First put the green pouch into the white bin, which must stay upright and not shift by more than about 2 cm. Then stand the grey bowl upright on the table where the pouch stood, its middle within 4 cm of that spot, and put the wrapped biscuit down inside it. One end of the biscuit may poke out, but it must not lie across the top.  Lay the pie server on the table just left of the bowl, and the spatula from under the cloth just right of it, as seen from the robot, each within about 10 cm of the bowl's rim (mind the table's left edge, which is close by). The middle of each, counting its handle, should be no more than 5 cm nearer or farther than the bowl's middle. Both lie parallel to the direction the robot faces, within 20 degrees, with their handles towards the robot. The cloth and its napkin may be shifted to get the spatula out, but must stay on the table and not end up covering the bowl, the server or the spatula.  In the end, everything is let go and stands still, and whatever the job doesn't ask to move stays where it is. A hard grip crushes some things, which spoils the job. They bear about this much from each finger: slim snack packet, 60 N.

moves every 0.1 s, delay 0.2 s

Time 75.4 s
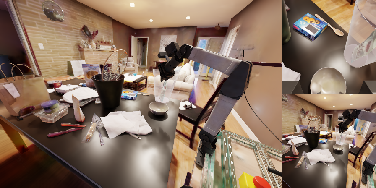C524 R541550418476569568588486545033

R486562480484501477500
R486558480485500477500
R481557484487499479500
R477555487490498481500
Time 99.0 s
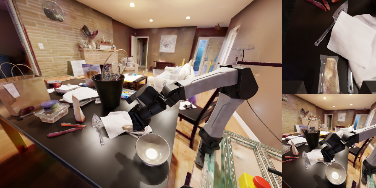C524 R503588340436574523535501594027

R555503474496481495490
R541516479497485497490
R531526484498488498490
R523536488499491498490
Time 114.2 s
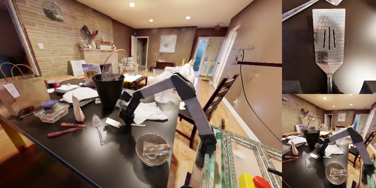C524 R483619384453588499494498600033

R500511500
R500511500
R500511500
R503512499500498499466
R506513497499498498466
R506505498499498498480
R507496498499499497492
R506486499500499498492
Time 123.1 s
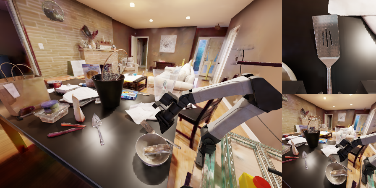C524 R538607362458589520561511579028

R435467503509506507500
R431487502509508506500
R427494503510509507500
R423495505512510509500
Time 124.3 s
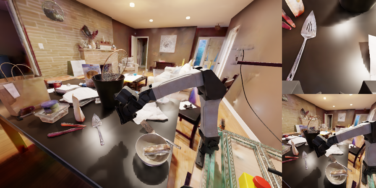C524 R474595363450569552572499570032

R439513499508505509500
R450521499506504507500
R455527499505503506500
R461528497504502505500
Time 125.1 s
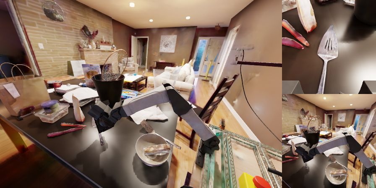C524 R448610363449559563576496565032

R487497496501500505500
R488498495501500504500
R489498496501500504500
R490500496501500503500
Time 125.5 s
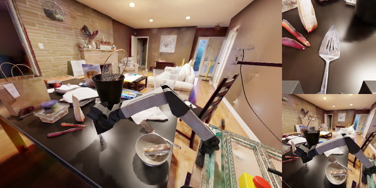C524 R447610363449558563576496565032

R494503497
R498505498
R501504500
R501501501
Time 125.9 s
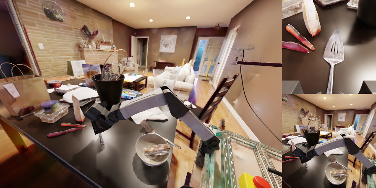C524 R444609362447556564576499565032

hold
hold
R495505508499501500500
R490510515499502499500
R486514520500503500500
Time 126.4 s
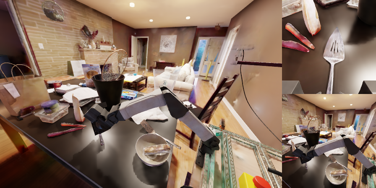C524 R444610362447556564576498565032

R488518522500504499500
R496521519499503498500
R500520514499502498500
R504520508499501497500
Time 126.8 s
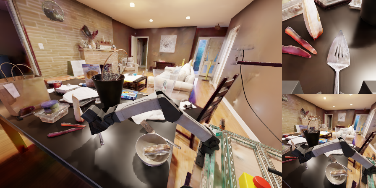C524 R437614366447555565578501563032

R504521505
R503518504
R504515504
R505512504
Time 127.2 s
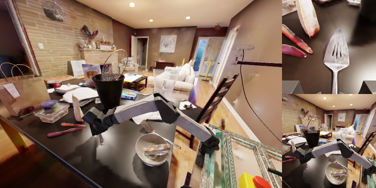C524 R438617367448555565578500562032

R505511503
R505511503
R505510504
R505509503
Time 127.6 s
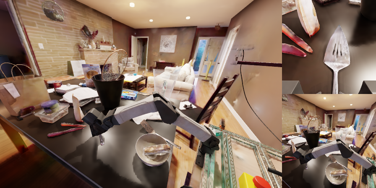C524 R438618367448555565578500562032

R504507503
R504507503
R504507503
R505506502499500497500
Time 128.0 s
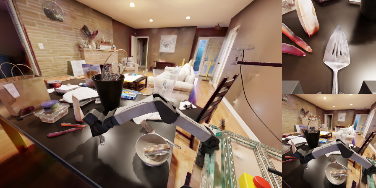C524 R438619367448555566579500562032

R505507502499500497500
R508509502499500495467
R511511502499500493467
R508498499499499494481
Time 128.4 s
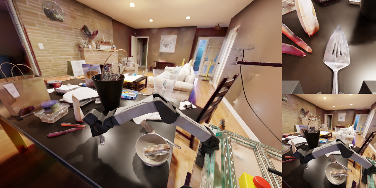C524 R438619368449554567579499561020

R505485495499498494492
R501473495499498496492
R496462494499498499492
R492464494
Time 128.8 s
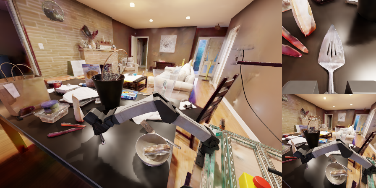C524 R439619369451557566579498561009

R491469495501500505492
R493477496501500504492
R494481496501500504492
R492479496501500505492
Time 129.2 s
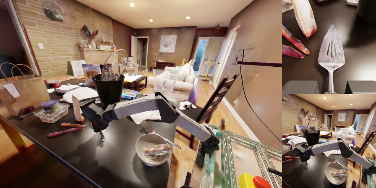C524 R440614368452559565578496562009

R491479496502500506492
R491479497502500506492
R492481498502500505492
R493483499501500505492
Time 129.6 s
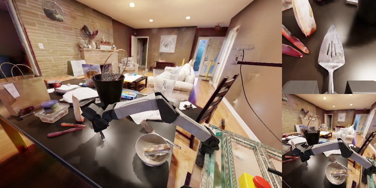C524 R440614368452559565578496562009

R495486499501500504492
R498491499
R499493499
R499493499
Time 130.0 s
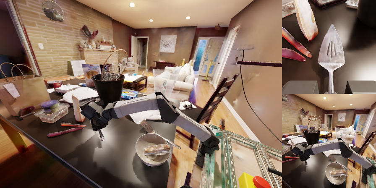C524 R438611368450558565579498562009

R499494499
R500495499
R500495499
R500495500
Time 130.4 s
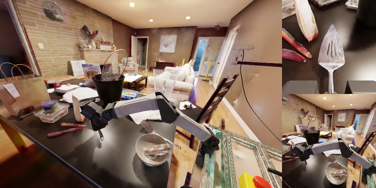C524 R438611368450557565579498562009

R501496500
hold
hold
R501503500
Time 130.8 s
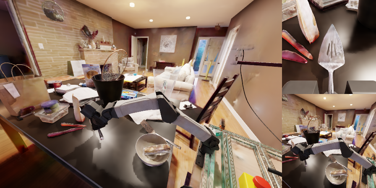C524 R438609368449556565579500562009

R502505500
R502505500
R502505500
R501502500
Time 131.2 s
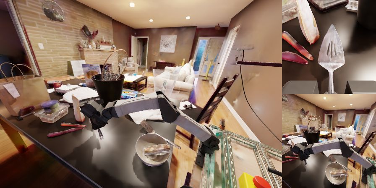C524 R438609368449557565579499562009

hold
hold
R504495493501500501492
R509490487501499502492
R519485476501497502492
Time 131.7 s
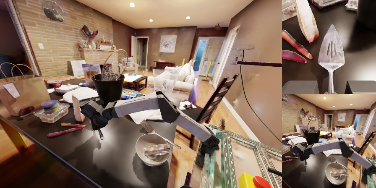C524 R438610368450557565579499562009

R523479467501496503492
R530478458501494504492
R535482453501494504492
R541491450501494503492
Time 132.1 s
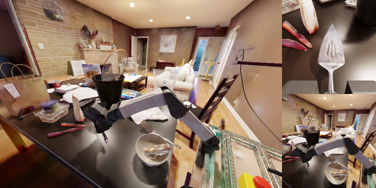C524 R448607358448557563575495566009

R543498451501494502492
R544502452500495501492
R545503453500496500492
R546501454500498501492
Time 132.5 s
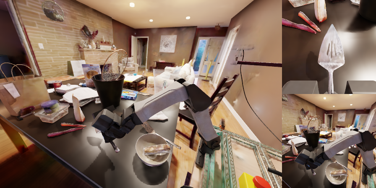C524 R465605341443557559568493573009

R547501454500498501492
R550502455500499500492
R552505456501499498492
R548505456501499499492
